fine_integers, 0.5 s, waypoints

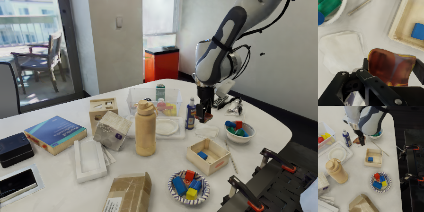R 505 -163 156, -7 -9 -99, -25 97 -7, 69. Camera 44 529 639, 66 -59 -47, -65 -76 2
50508,-16344,15564,3792,-30361,1214,6945

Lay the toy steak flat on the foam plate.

63396,-10769,13132,3550,-29613,393,5669
